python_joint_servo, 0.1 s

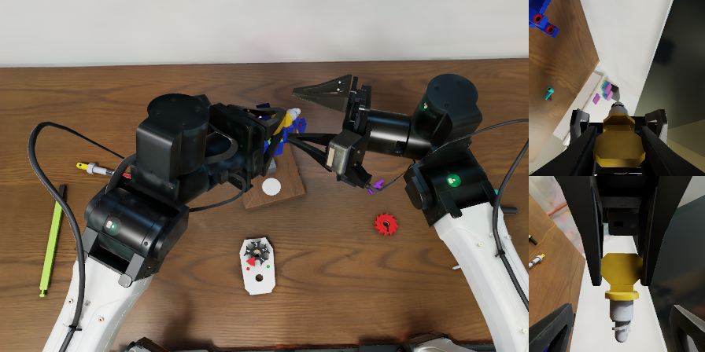R joints 14 81 79 -3 -61 -67, 337 -14 440, 25 97 -5, 46 -7 88, 69. L joints -29 78 97 -43 18 -100, 322 17 449, 62 -69 -38, 46 -7 89, 29. Camera 50 42 932, 38 -1 -93, -3 -100 0
right.servo_j([0.247, 1.418, 1.374, -0.051, -1.069, -1.165])
right.gripper.move(0.069)
left.servo_j([-0.506, 1.357, 1.699, -0.752, 0.323, -1.742])
left.gripper.move(0.029)

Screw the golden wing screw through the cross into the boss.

right.servo_j([0.207, 1.396, 1.359, -0.064, -1.113, -1.174])
right.gripper.move(0.070)
left.gripper.move(0.000)
